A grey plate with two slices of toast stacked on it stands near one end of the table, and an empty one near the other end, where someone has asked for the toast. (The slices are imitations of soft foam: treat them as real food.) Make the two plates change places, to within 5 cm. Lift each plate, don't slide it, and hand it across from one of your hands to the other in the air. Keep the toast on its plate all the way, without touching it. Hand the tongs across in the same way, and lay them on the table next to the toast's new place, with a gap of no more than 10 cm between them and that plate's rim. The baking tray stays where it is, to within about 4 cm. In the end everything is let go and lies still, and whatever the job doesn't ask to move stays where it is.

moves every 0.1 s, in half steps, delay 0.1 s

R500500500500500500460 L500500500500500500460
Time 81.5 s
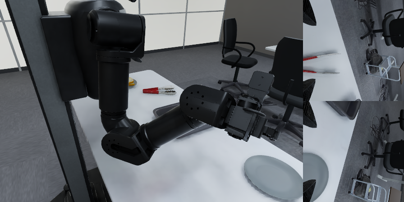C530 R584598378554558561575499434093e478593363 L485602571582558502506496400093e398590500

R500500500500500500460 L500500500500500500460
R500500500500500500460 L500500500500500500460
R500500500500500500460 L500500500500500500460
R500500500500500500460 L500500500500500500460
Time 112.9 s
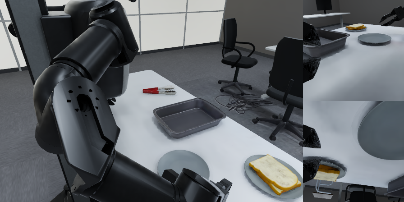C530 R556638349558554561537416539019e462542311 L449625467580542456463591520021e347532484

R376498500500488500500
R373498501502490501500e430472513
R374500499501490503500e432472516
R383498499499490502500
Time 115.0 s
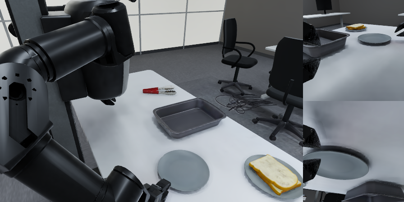C530 R513646356547554570531416545019e441538316 L449625467580542456463591520021e347532484

R518518522
R518516522
R517514519
R515514519
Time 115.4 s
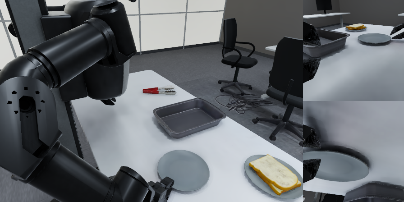C530 R516649361547554570531416545019e442542317 L449625467580542456463591520021e347532484

R512514512498498499491
R509514509500498500491
R505510503500500500484
R503504499500500500488
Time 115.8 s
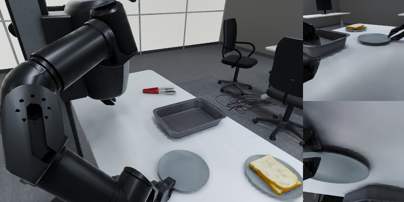C530 R518652364547554570530416545010e443545317 L449625467580542456463591520021e347532484

R502502496500500500495
R502502496
hold
hold
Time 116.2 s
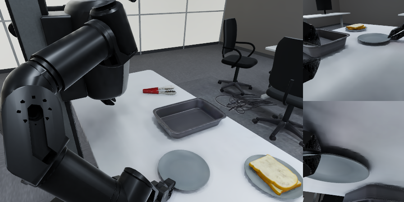C530 R518652364547554570530416544005e444546317 L449625467580542456463591520021e347532484

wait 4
R498494499504500495497
R498484499511500492497
R500476500513500491497
R502474501515500492498
R498446504512500493498
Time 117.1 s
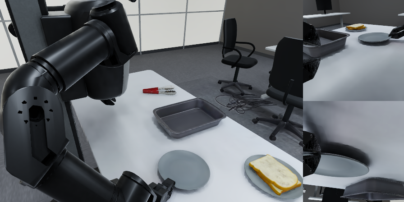C530 R518649363549547574526411539004e443545317 L449625467580542456463591520021e347532484

R495422506506500496498
R450434511504494497498
R407462517501488498498
R382482523502488501498
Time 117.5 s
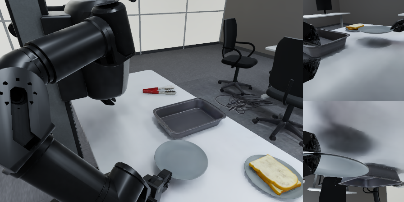C530 R511638364548543577522410537004e439538317 L449625467580542456463591520021e347532484

R383486526504488500498
R382490528504486502498
R384490529502486501498
R392488544502486501498
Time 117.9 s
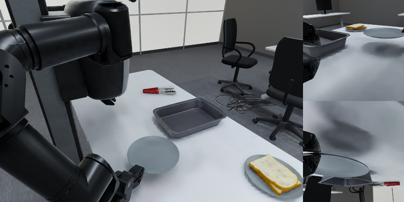C530 R487636368539543581518410539004e431530320 L449625467580542456463591520021e347532484

R397488557504484502498
R423484585504482500498
R445486605504480500498
R486482622505480498498e507506495
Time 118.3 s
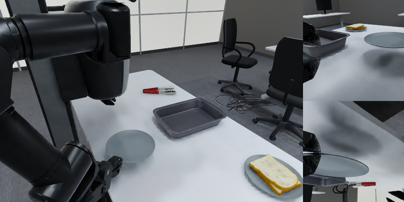C530 R468636381527544585514410542004e426526323 L449625467580542456463591520021e347532484

R512484628504480500498e519522487
R538480634506482496498
R551480633506484496498
R557480630506484496498 L505492504500504500500
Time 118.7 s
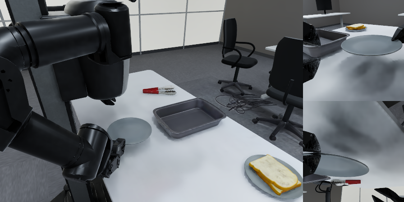C530 R470636405515545588509411544004e429532322 L449625467580542456463591520021e347532484

R559480626506484496498 L508484511500510500500
R546482598506488496498e545572499 L508482515503512499500
R534480572508492497498e538554500 L509482518503512499500
R513488537504496500498 L506490512500508500500
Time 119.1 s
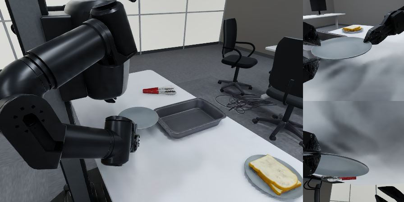C530 R480634426507544590504410544004e436546321 L451622469577542451465591522021e348532489

R507488519 L504498506
R501490507
R501488507
R501490507
